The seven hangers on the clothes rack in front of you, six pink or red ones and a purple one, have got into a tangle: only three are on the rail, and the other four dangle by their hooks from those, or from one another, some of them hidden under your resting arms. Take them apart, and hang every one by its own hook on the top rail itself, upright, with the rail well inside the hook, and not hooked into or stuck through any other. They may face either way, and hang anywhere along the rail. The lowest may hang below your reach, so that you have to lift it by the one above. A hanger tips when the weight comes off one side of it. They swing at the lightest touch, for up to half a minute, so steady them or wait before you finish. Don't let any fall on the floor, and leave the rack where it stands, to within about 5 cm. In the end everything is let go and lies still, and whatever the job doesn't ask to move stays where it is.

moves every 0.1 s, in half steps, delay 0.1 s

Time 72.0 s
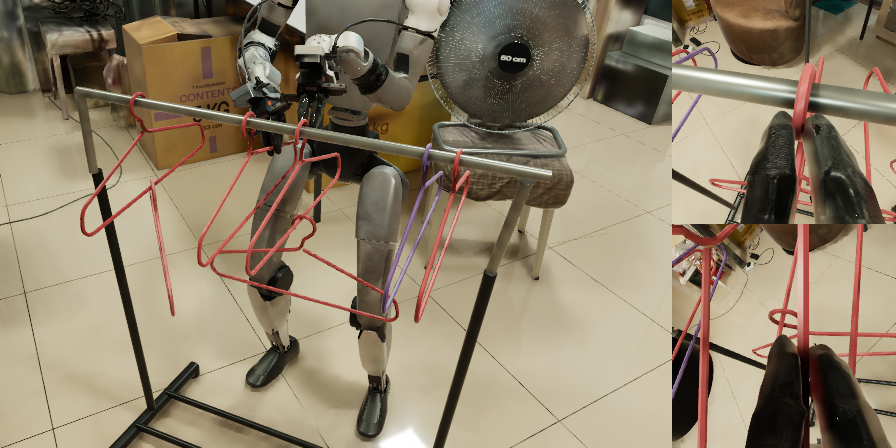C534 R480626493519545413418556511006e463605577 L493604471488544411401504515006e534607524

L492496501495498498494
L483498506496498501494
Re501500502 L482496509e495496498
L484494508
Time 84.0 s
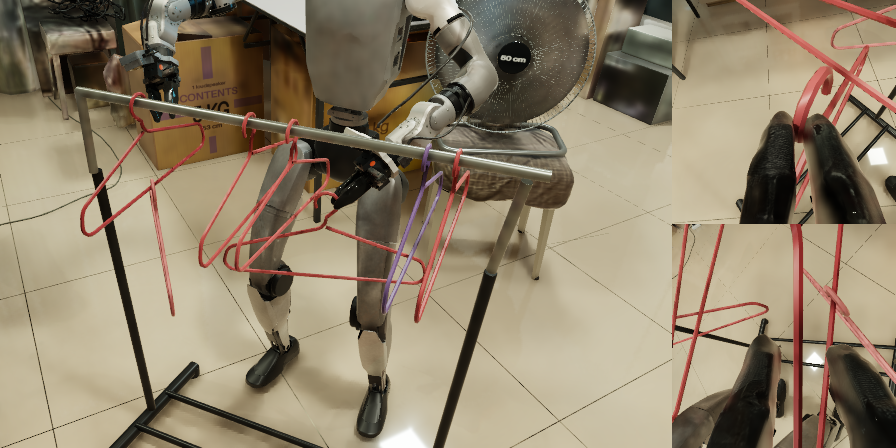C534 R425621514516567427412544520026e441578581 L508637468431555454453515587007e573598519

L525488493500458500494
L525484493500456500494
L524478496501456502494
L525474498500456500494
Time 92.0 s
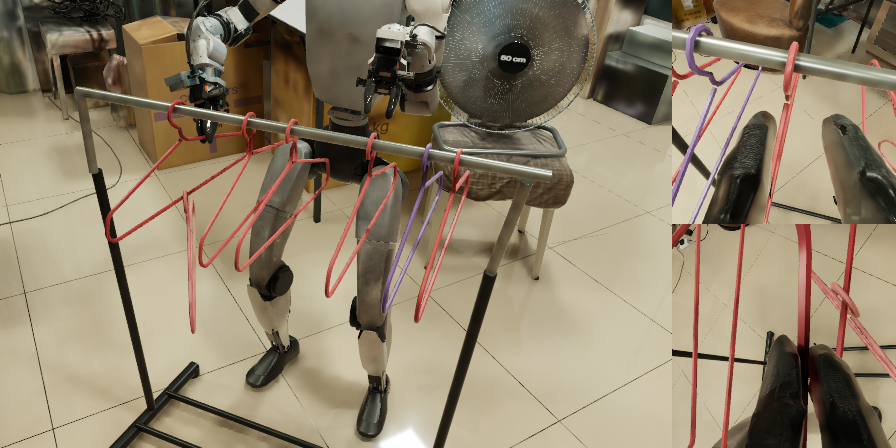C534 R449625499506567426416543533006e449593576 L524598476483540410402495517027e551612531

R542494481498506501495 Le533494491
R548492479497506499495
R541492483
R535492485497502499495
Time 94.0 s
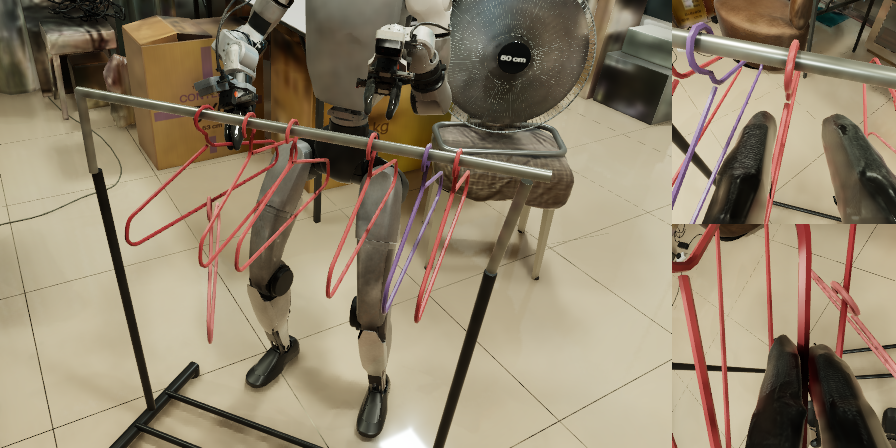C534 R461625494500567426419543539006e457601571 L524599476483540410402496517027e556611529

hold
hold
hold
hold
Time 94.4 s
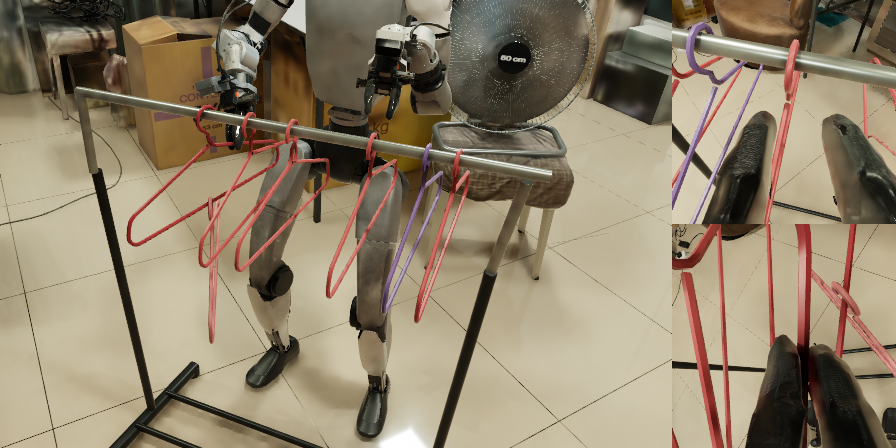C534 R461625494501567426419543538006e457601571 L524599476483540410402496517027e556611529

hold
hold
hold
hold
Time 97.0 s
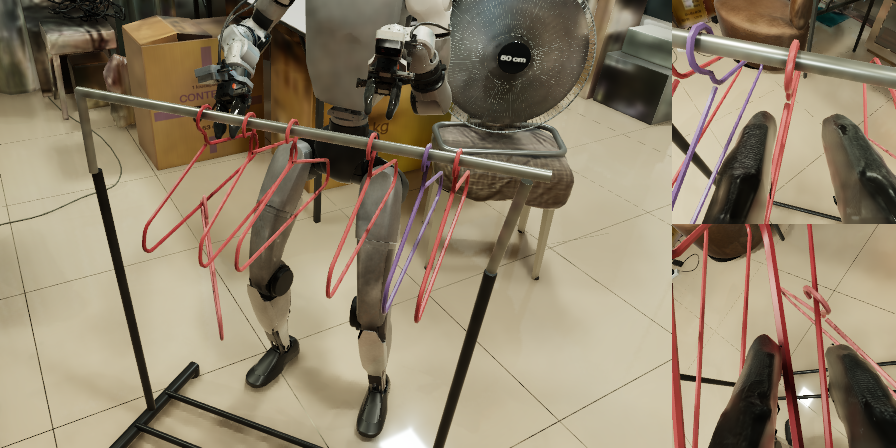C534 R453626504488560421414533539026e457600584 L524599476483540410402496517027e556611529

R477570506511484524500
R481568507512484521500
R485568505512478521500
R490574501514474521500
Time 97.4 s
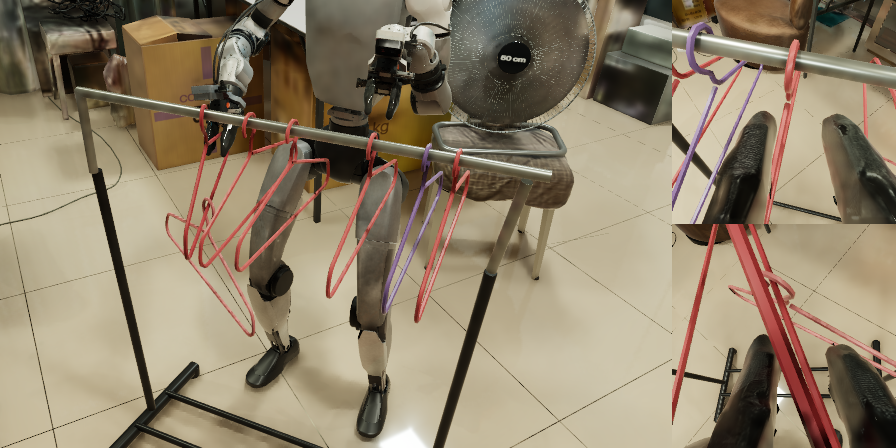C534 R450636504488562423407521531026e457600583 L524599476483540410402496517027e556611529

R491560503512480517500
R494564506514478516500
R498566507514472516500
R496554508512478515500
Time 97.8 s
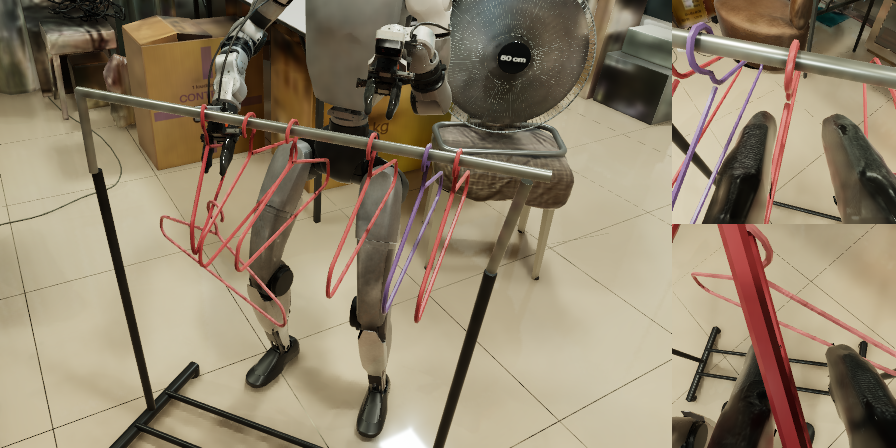C534 R448647504492567426402509518026e455599580 L524599476483540410402496517027e556611529

R497550510513478512500
R500548506513478512500
R498548505513478512500
R501544508512482511500
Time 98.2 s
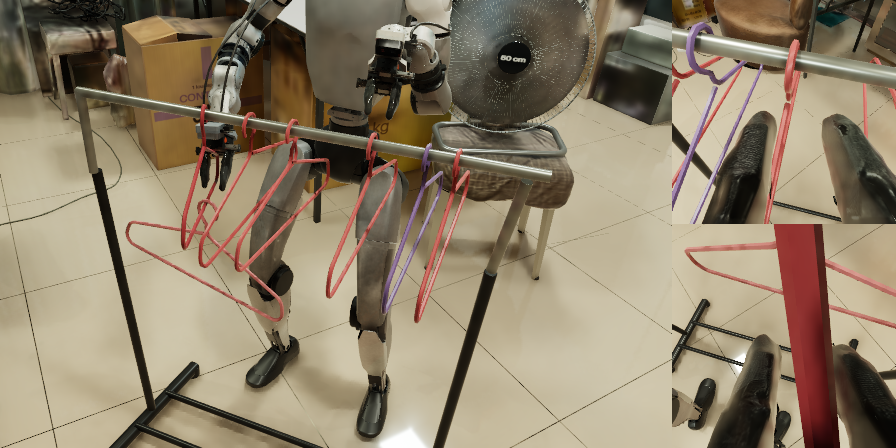C534 R448655505496572430400501506026e455599576 L524599476483540410402496517027e556611529

R501538508510484511500
R502530506510486509500
R500524506507488508500
R500520506506490506500
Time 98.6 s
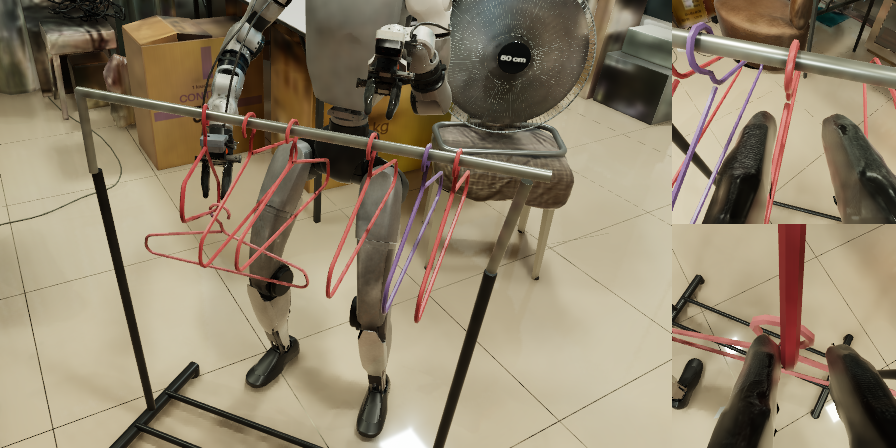C534 R448660506498575434400495498026e455600573 L524599476483540410402496517027e556611529

R499520504506490504500
R501520504506490506500
R499520504506490506500
R501512504506494504500
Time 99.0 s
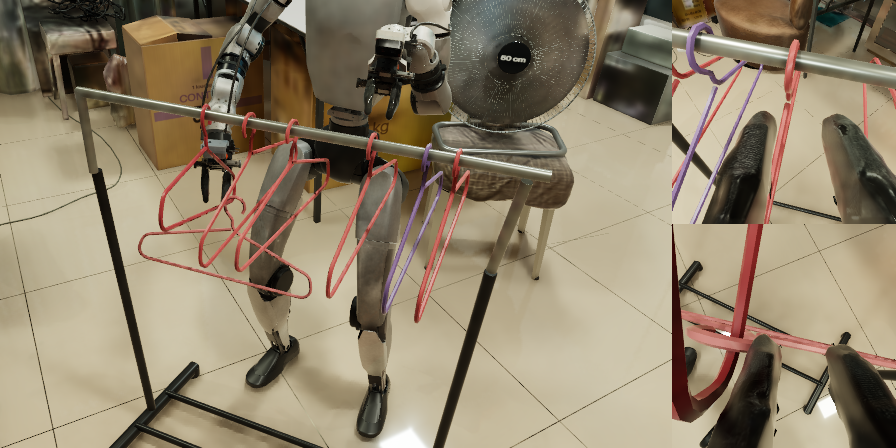C534 R448663506499577436401493493026e455600572 L524599476483540410402496517027e556611529

R499506503
R501504502
hold
hold
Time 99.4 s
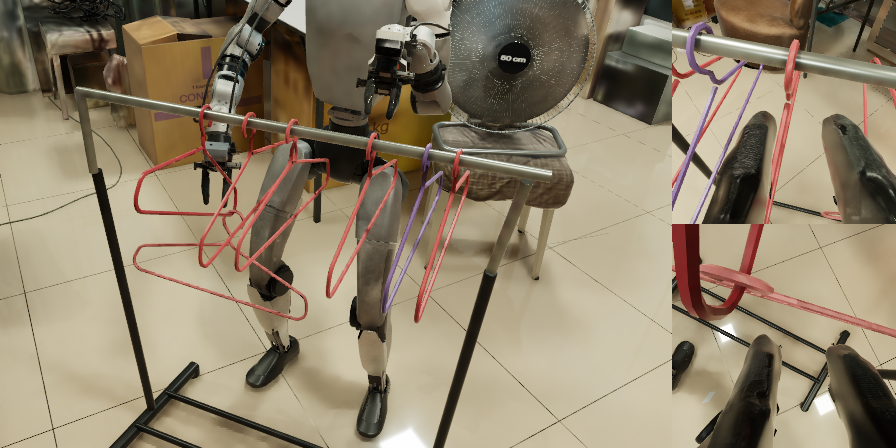C534 R448664506499578437401492491026e455600571 L524599476483540410402496517027e556611529

hold
hold
hold
hold
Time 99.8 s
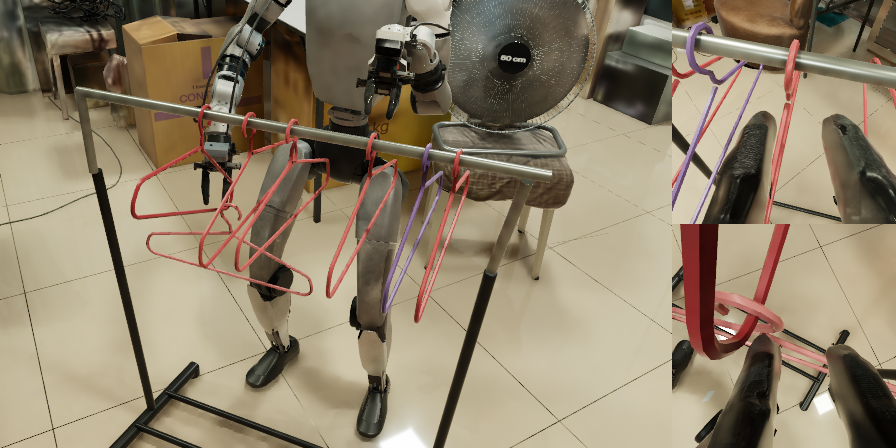C534 R448664506499578437401491491026e455600571 L524599476483540410402496517027e556611529

hold
hold
hold
hold
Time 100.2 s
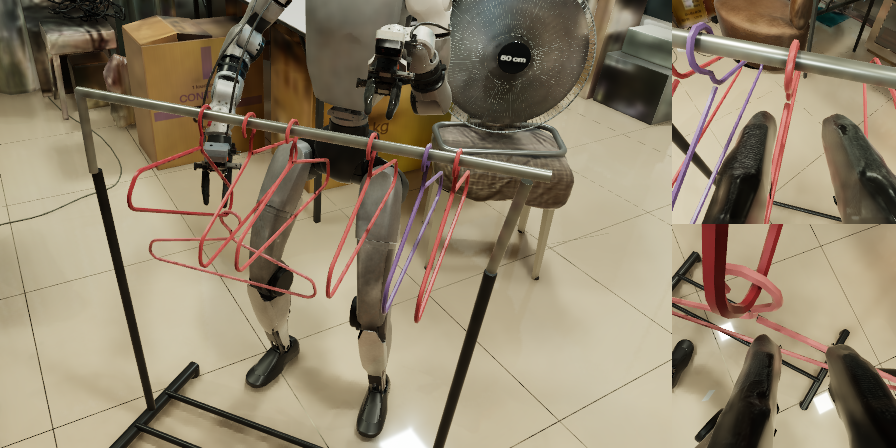C534 R448664506499578437401491491026e456600571 L524599476483540410402496517027e556611529

hold
hold
hold
hold
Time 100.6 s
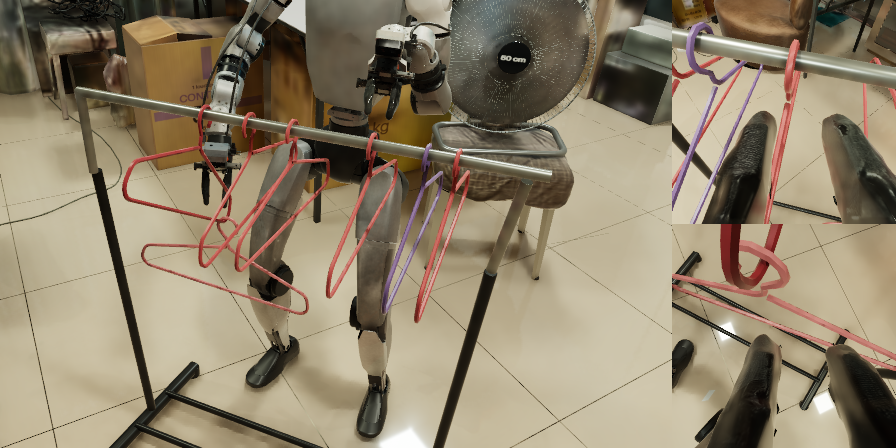C534 R448664506499578437401491491026e456600571 L524599476483540410402496517027e556611529

hold
hold
hold
hold
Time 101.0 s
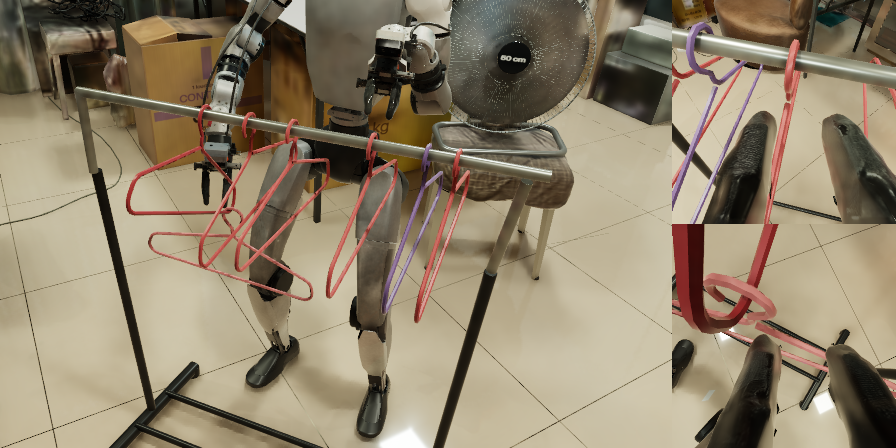C534 R448664506499578437401491491026e456600570 L524599476483540410402496517027e556611529

hold
hold
hold
hold
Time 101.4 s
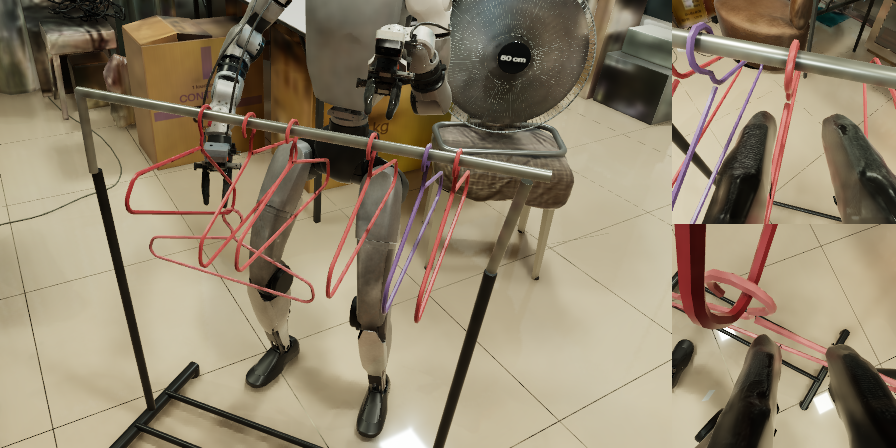C534 R448664506499578437401491491026e456600570 L524599476483540410402496517027e556611529

hold
hold
hold
hold
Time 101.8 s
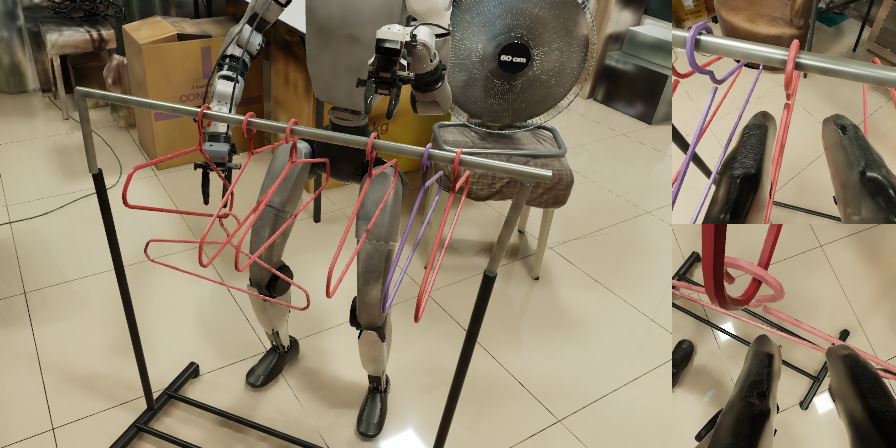C534 R448664506499578437401491491026e456600570 L524599476483540410402496517027e556611529

hold
hold
hold
hold
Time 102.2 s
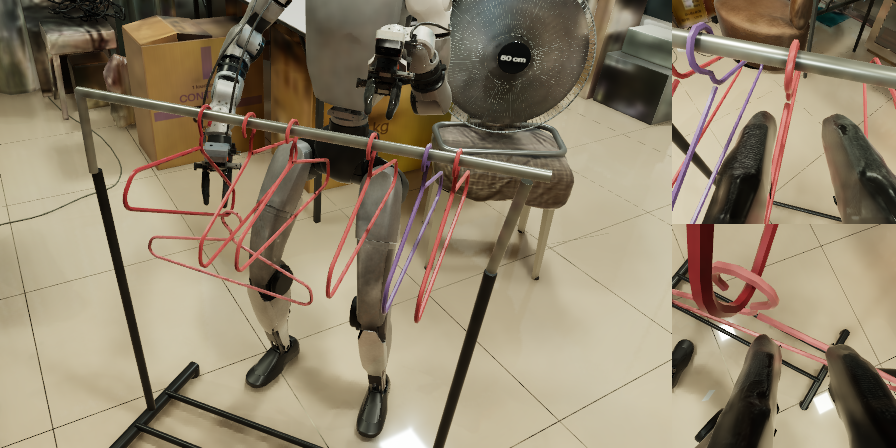C534 R448664506499578437401491491026e456600570 L524599476483540410402496517027e556611529

hold
hold
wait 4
R497494503494500496500
R494488508488502491500
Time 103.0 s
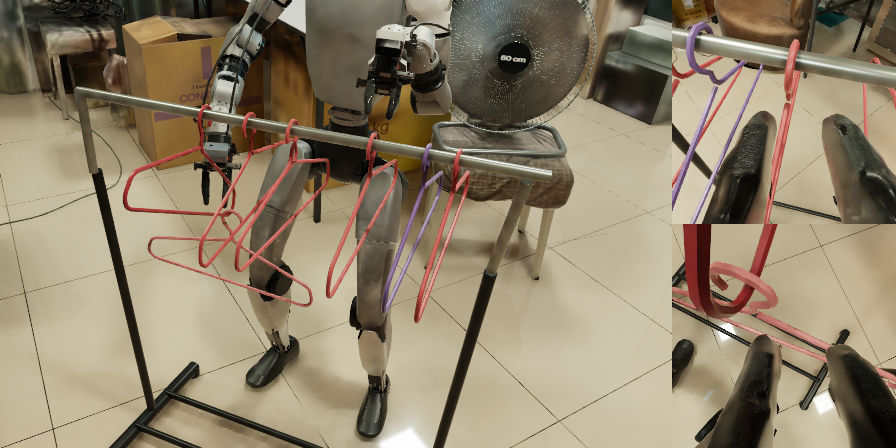C534 R448664506499578437401492491026e455600571 L524599476483540410402496517027e556611529

R491478512482504485500
R489470512476506481500
R497464510470504475500
R500458506467502473500
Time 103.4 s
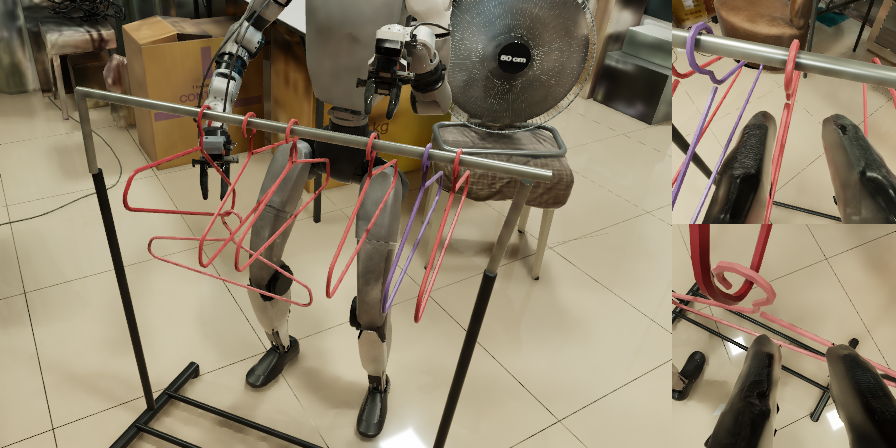C534 R447661509506570429400501492026e455600576 L524599476483540410402496517027e556611529

R502456506467500471500
R502456506467500473500
R506456504467500471500
R509458501467500471500
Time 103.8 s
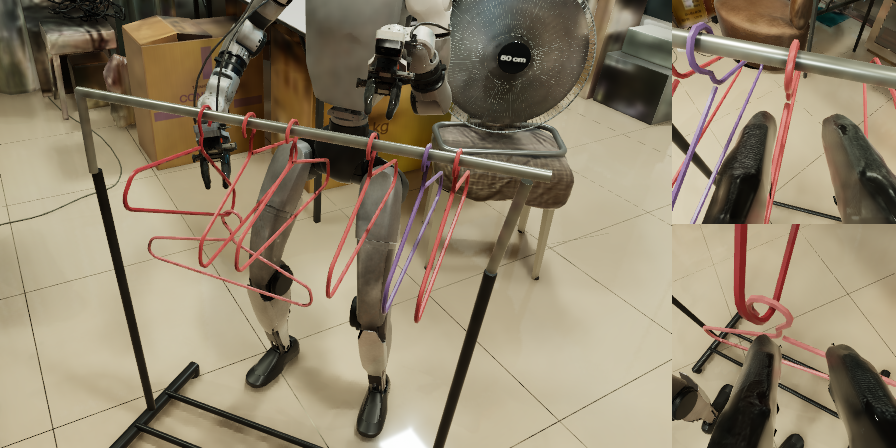C534 R449655510517556419402514489026e456600579 L524599476483540410402496517027e556611529

R516460497467500471500
R516464492467500473500
R516472490473502478500
R509482490481504483500
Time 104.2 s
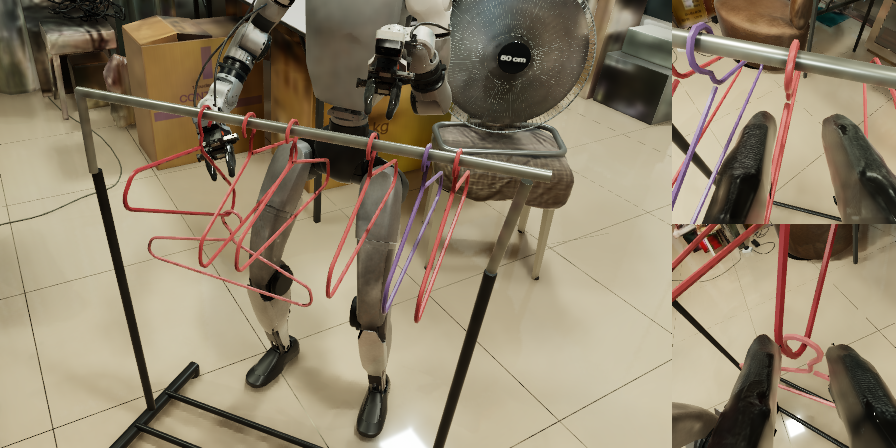C534 R453648508527533410406530483026e459602579 L524599476483540410402496517027e556611529

R504486488485504488500
R505490490488504489500
R505494490488504491500
R503496490490506491500
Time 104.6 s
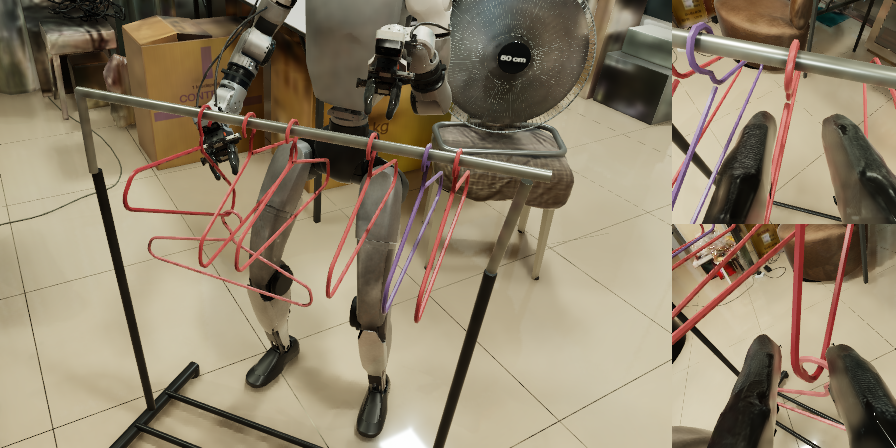C534 R455646506528525407408534481026e461604576 L524599476483540410402496517027e556611529

R502496489491506493500
R501498496494504496500
hold
R496500501
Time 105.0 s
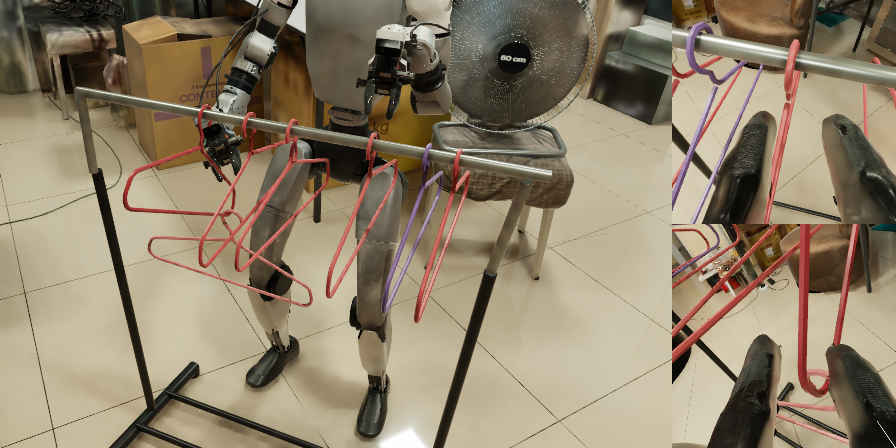C534 R456646504527521406409536482026e463605573 L524599476483540410402496517027e556611529

R496498501
hold
hold
hold
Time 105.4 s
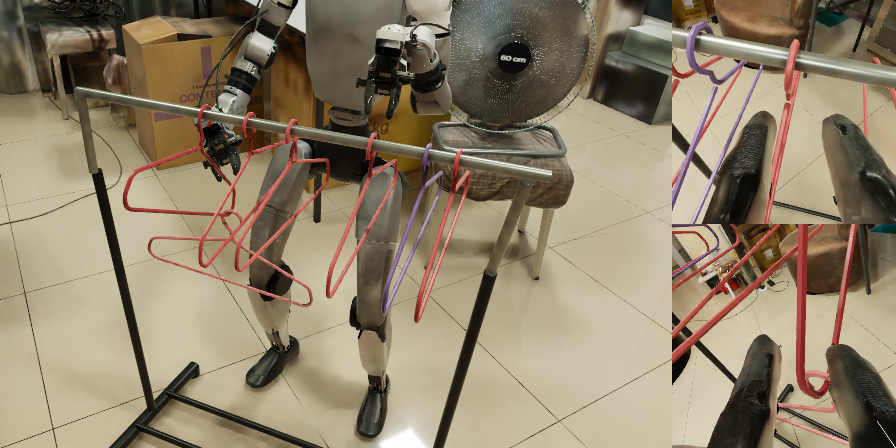C534 R456646504527520406409536482026e463605573 L524599476483540410402496517027e556611529

hold
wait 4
R505504485
R508508469
R511512460
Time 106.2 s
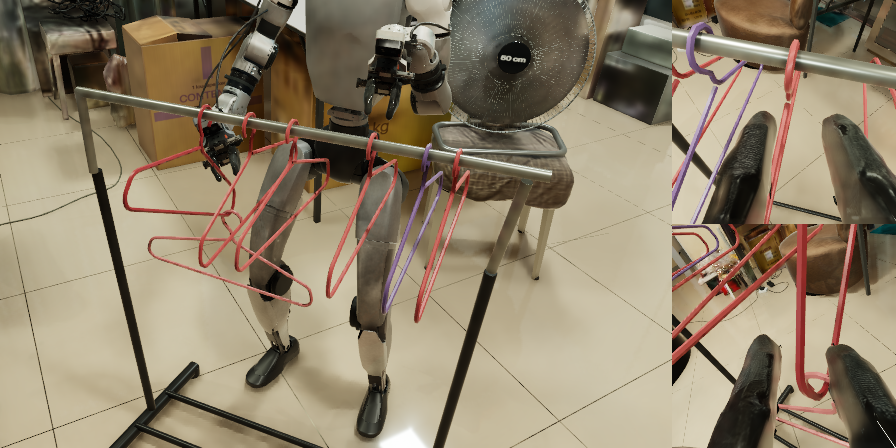C534 R456646503526519405409536482026e463605571 L524599476483540410402496517027e556611529

R512514462
R505512479503500501489
R501512496504500501489
R501508504503500501493
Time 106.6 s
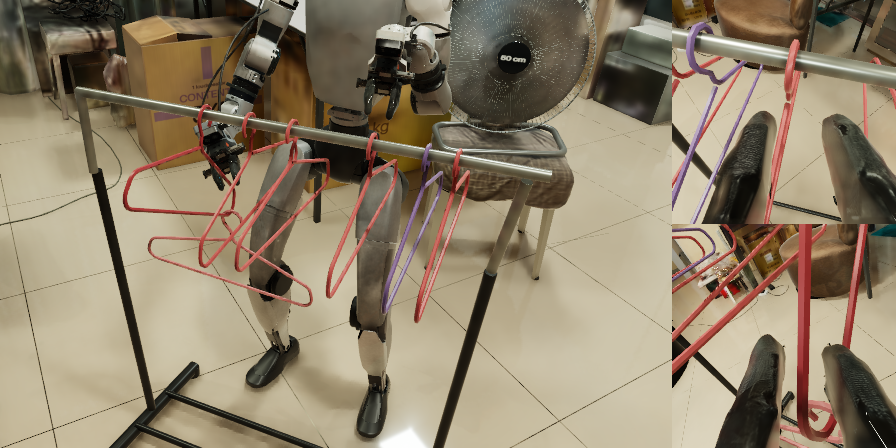C534 R457647497526520405409537483017e465604561 L524599476483540410402496517027e556611529

R504502499
R505498496
R505500496
R505500496
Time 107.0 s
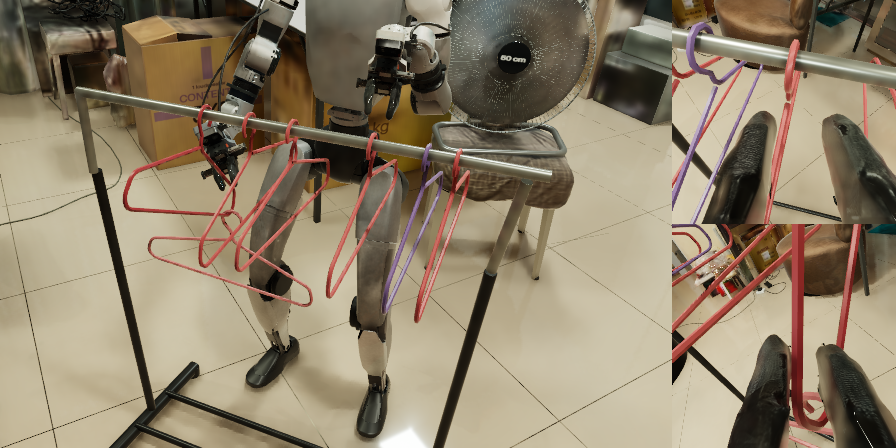C534 R457648498525520405408537483015e465604560 L524599476483540410402496517027e556611529

R503500497500498500484
R502500499500498500484
R500500500500500500495
R500500500500500500495
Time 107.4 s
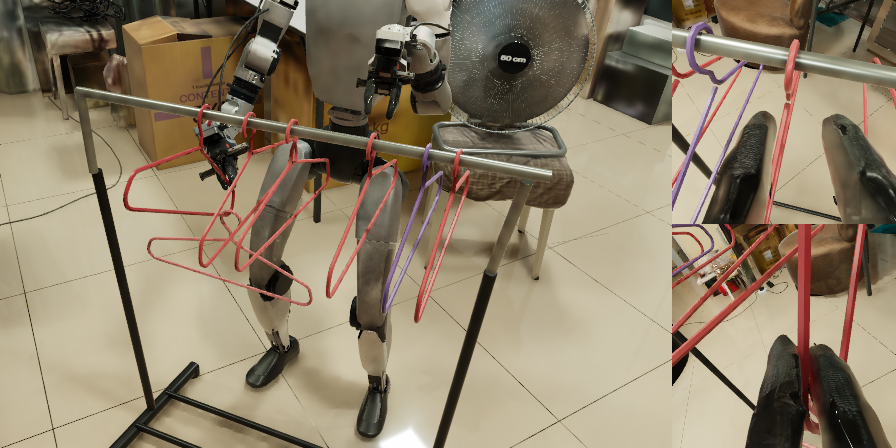C534 R457648497526520406409537482006e465604560 L524599476483540410402496517027e556611529

R500500500500500500495
R500496500
R501492502
R506490504504500499495e486508562
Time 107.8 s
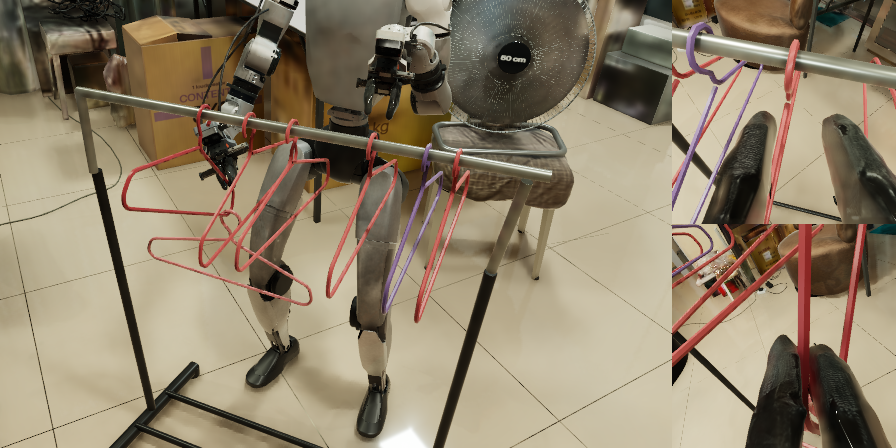C534 R457647497526520405408536483006e465604561 L524599476483540410402496517027e556611529

R510488505506498498495
R520486508511498494495 L485504505506504504500
R522484514514500493495 L468508511511510507500
R527478522520500491495 L442516522521518512500
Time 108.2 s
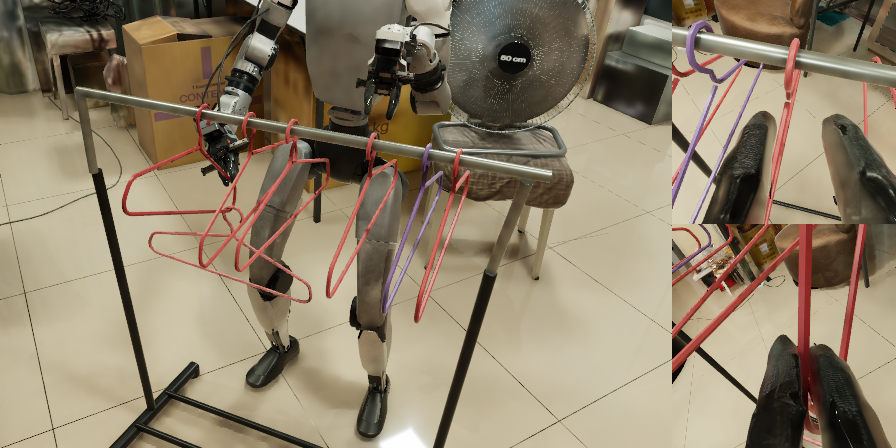C534 R458646500525526407409538486006e462604574 L522599476481542411402494518027e556611528

R532474525523500488495 L426520530526524514500
R522478515518500490495 L445514524521518512500
R527474516519500487495 L442514527523518511500e547462445
R524472526523504488495 L433516532526520514500e529462443
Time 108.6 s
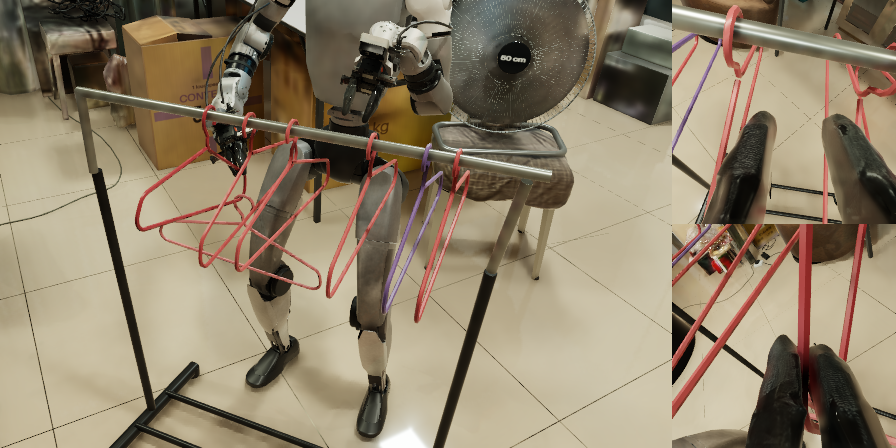C534 R462643504527536411411544491006e459601583 L513602480469549419405486528027e556609524

R521474524521504488495 L437518531526516514500e501478466
R527470522521502488495 L434522534529518515500
R524466526526504489495 L432518530526520514500
R517470524522504490495 L443512524522518514500
